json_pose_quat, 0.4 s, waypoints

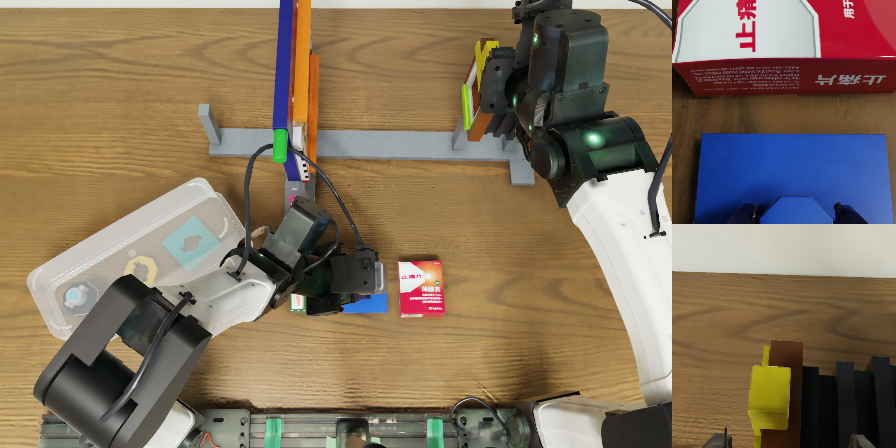R 446 -188 299, 82 1 -57, 2 -100 1, 34. L 215 -16 30, 1 -71 -71, -100 0 -1, 20. Camera 22 31 890, 33 -1 -94, 0 -100 1
{"right": {"position": [0.446, -0.188, 0.299], "rotation": [0.002, -0.885, -0.011, -0.465], "gripper": 0.034}, "left": {"position": [0.215, -0.016, 0.030], "rotation": [0.265, 0.653, -0.654, 0.275], "gripper": 0.020}}

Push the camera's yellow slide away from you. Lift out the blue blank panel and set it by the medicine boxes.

{"right": {"position": [0.446, -0.189, 0.299]}, "left": {"position": [0.213, -0.015, 0.028], "rotation": [0.267, 0.654, -0.653, 0.272], "gripper": 0.036}}
